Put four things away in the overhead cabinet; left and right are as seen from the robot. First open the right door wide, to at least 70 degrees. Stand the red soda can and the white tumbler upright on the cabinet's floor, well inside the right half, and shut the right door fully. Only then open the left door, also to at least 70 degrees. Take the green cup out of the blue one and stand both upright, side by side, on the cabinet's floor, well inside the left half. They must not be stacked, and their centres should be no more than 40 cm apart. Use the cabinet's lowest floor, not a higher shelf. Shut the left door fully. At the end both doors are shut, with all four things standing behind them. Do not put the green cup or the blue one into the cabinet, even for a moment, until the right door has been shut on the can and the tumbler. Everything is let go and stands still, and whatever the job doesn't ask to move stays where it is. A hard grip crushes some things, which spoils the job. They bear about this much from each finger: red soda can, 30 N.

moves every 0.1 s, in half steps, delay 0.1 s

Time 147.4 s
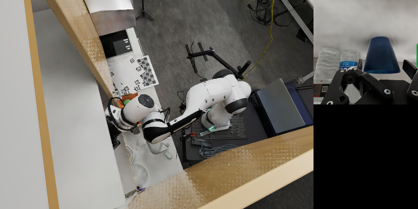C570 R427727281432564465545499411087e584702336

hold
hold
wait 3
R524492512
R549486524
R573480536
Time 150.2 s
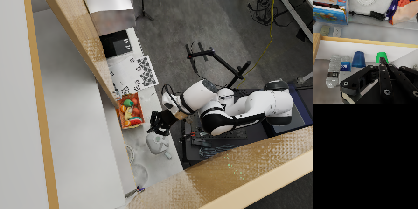C570 R489712289433565465546499411000e644712324

R575502505
R579502506
R588500506
R571500507
R572500505
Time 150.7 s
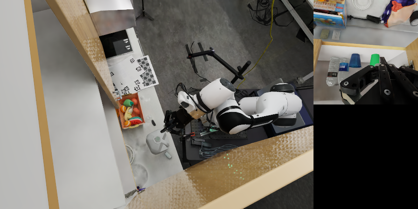C570 R504710289433565464546498411000e655720324

R575500505499504501500
R582498506
R565500507
R569498505500504503500
R574498507
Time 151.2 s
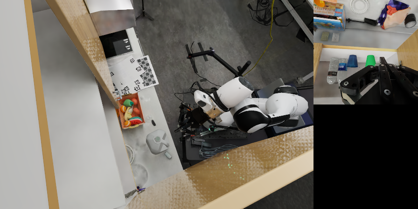C570 R519707289433565464545498411000e664729325

R581496505500504500500e544552517
R564498505e536542517
R567496503
R569496502499504501500
R578494502
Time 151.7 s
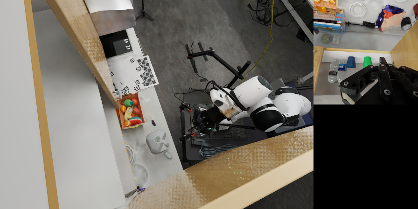C570 R534705289433566465544498410000e671737327

R561494503
R565492501
R569488500501504501500
R578486497
R561484497
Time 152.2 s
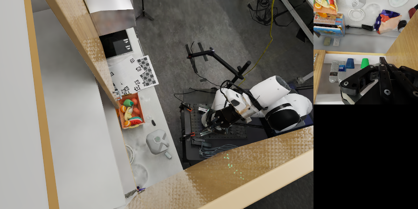C570 R549704289433566466543498410000e677745329

R564482494499504501500e515526519
R566482494e515524522
R576482492499504501500
R559482493
R563482491499504501500
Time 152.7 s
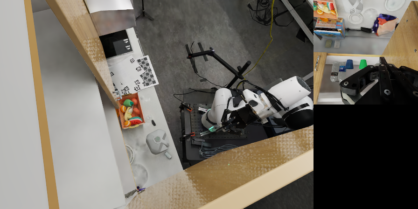C570 R564702288432566467541497409000e680752332

R565482490500506500500
R573480487500506500500e506512520
R558480489e503504523
R560482480501506501500
R563484471501508501500
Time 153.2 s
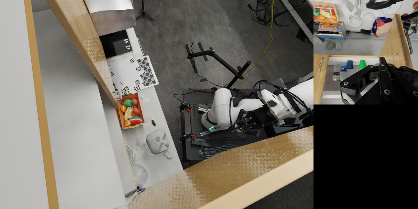C570 R579700287431566469538497408000e682757334

R570482464501510501500
R549484469501508501500e499494507
R543484455502512504500e497492500
R541486442502514504500
R541486434500514503500
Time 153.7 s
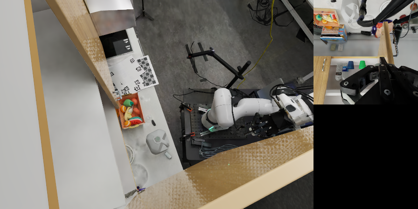C570 R592698282429565473533497406000e683759336

R533486421500518506500
R520484412500520508500
R508484411500518508500e488474458
R486484404500518508500e483468451
R469484399500516508500
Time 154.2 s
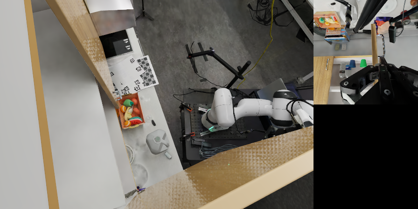C570 R601699269424562481523497403000e682759332

R455478399500514508500
R435474400500514508500
R422474402500512508500e469448440
R415474400497512509500e465448442
R430476423497506506500
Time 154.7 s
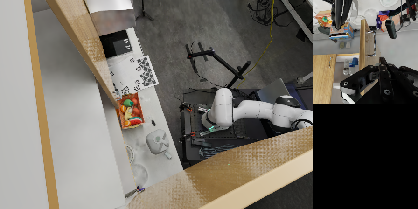C570 R596700255420559491511499401000e680758322

R423476436499508507500
R414476443500510508500
R425478451500508508500
R417480471500510508500
R412480491502514510500e478476471
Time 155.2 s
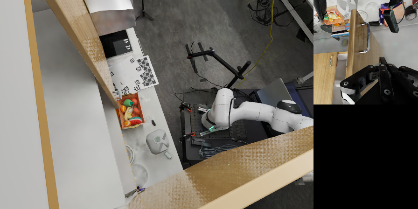C570 R585701247417556498502499400000e677755315

R417480523502514510500e488482492
R422482544500510508500
R433486550499504507500
R439488561
R444492571499496504500
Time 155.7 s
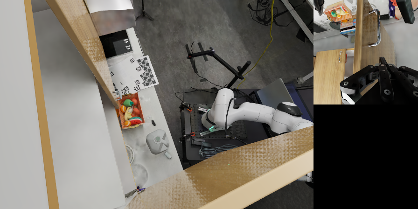C570 R574699255416553508491500400000e676754313

R447494576502492504500e517494555
R444496579503492506500e517494558
R437496584504492504500
R434498581504490504500
R428498578504490504500
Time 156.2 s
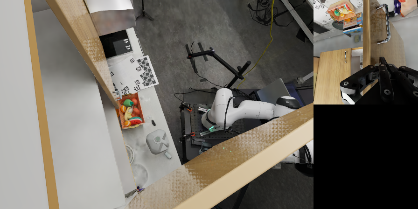C570 R568698270416553507490497401000e678753321

R424498577506492506500
R424498574506492506500e504490534
R421498571506492506500e501486534
R420498570506492506500
R417498564506490506500
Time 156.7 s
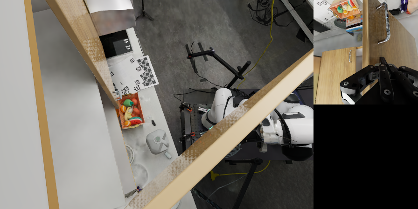C570 R558698285416553506491497400000e679752327

R411498562507490504500
R405498559506490503500
R405498556506490503500
R401498552506490503500
R397498551506492503500e478446518
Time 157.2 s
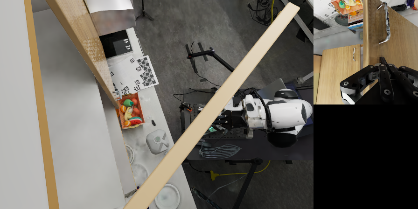C570 R546698299415552505492497400000e679750330

R397498548506492503500e474442516
R394498545506490503500
R392498541507490501500
R392498538507490501500
R388496534506490503500
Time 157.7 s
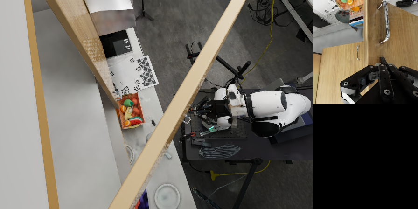C570 R531698310415552504493497400000e675742332

R385496531506490503500
R385496531506490503500
R382498529506492503500
R379496529506492503500
R379496526506492503500
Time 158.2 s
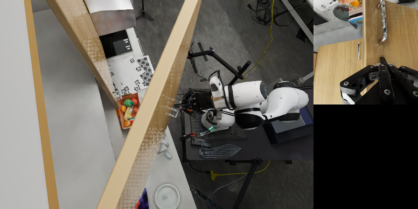C570 R516698316415553502496497400000e669732333

R376494523506492503500
R375490522507494504500
R376488517507494504500
R373488515507494504500
R372488510506492503500
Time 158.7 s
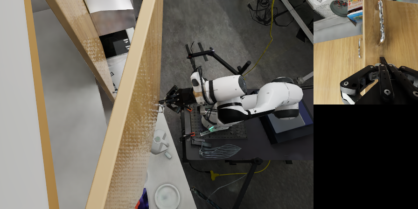C570 R499699321415553500498497400000e659721334

R371488508506492503500
R368488502506492503500
R367488498507492504500
R370488495507492504500
R368488491507492504500
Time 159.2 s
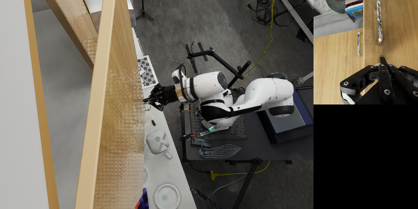C570 R481699323415553498500497400000e645711335

R372488486506492506500
R379490485506492506500
R399490484506494506500
R410490484506494506500
R422490484506494506500
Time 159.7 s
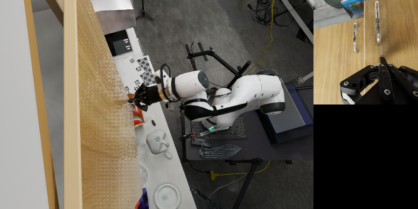C570 R465699322416553496502497400000e631704335

R430490483506494506500
R437492485506494506500
R447494486506494506500
R452494487506494506500
R453494486506496506500
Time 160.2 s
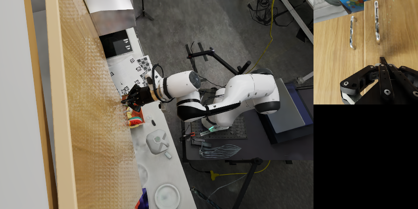C570 R458699321416554496503497400000e624702336

R453494486506496506500
R457496487506496506500
R457498487503496506500
R457498487503496506500
R460498487503496506500
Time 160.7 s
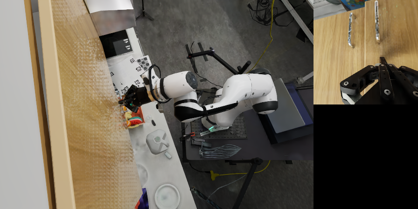C570 R455698321416554496504498400000e621701336

R464498488503496506500
R466498490504496507500
R469498490504496507500
R471498489504496507500
R473498491503496506500
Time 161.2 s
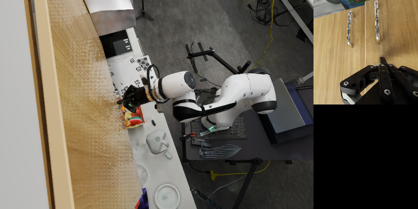C570 R453698320416553495504498400000e619701336

R476500491504496504500
R481500493
R490500496
R494500497
R494500497
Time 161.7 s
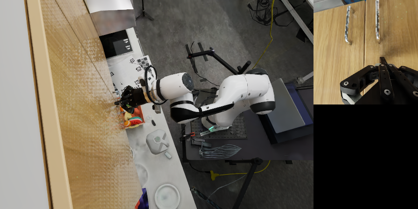C570 R451698319415552495506500400000e618701335

R521492507499500501540
R549486516499500501540
R551486516499500501540
R573482516499498499540
R585486520497498497540
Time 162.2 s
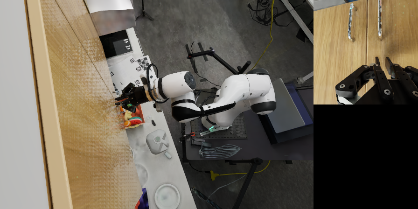C570 R452695321414550496505501400023e620701335

R593490522497498494540
R592496519496498493540
R575506511496498493540
R578498511496498493534
R582488515496496493526
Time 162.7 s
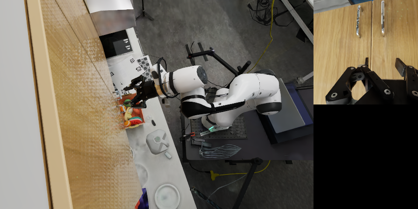C570 R462689325413549497504502400065e627703335

R571494512496496493518
R558502506494496494509
R542512499494496494500
R532520498493496493500
R528524499494496492500
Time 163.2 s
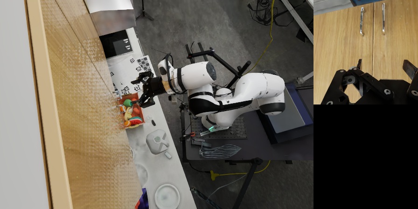C570 R468685326413549498504502400087e632704335

R528524499494496492500
R525516499496496496500
R521510498
R514506500
R506504500
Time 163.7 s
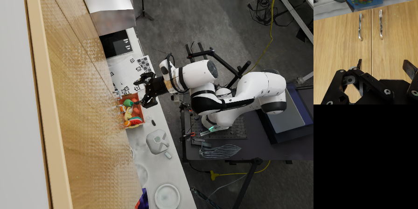C570 R471688326414551495506499400087e634705336

hold
R494500500
R494498500
R494496500
R494496500
R494496500
R494496500
R494496500
R494496500
R494496500
R494496500
R494496500
R494494500
R497496500
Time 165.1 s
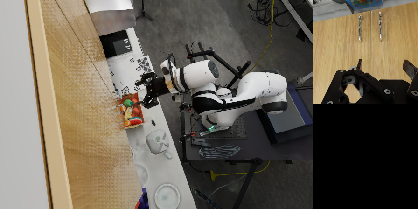C570 R472688326414552494506499400087e635706336

R497496500
hold
hold
hold
hold
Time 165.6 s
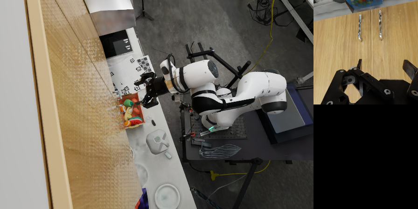C570 R471688326414551494506499400087e634705336

hold
hold
hold
hold
hold
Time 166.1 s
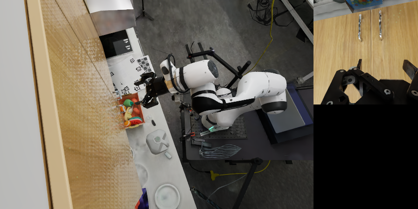C570 R471688326414551494506499400087e634705336

hold
hold
hold
hold
hold
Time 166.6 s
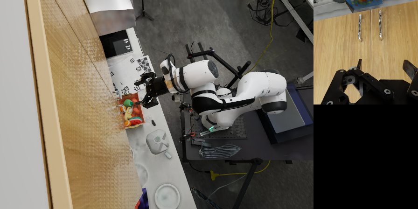C570 R471688326414551494506499400087e634705336

done
